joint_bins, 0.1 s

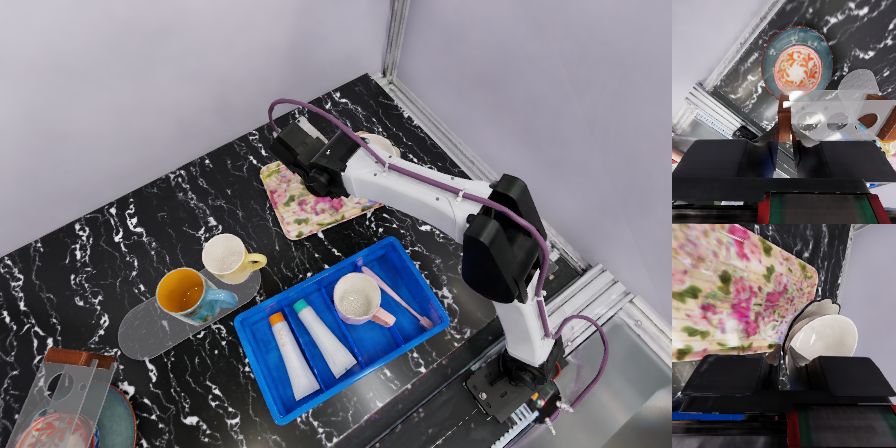R joints 19 125 107 -50 36 3, 478 -243 111, 48 -45 -75, 0 -86 52, 10. L joints 16 89 92 -78 -12 -32, 276 405 222, 21 27 -94, 77 -64 -1, 19. Camera 153 2 757, 35 -24 -91, -56 -83 0

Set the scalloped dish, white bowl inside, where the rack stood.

128 128 128 128 128 128 0 128 128 127 128 128 128 0
